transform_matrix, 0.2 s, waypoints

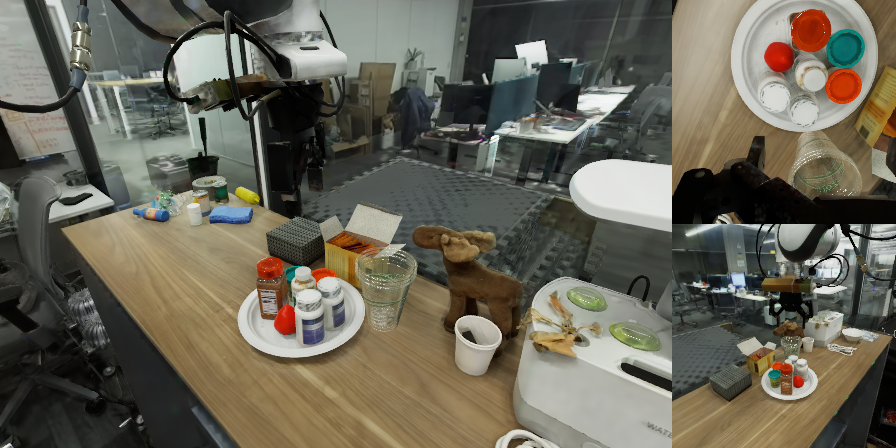R 613 3 225, 3 -3 -100, 89 46 1, 82. Camera 304 -346 423, 65 61 -45, 68 -74 -2
matrix: -0.456 0.890 0.028 0.613 0.889 0.457 -0.034 0.003 -0.043 0.009 -0.999 0.225; gripper: 0.082

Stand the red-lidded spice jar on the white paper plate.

matrix: -0.472 0.882 -0.001 0.612 0.882 0.472 0.003 0.005 0.003 0.001 -1.000 0.226
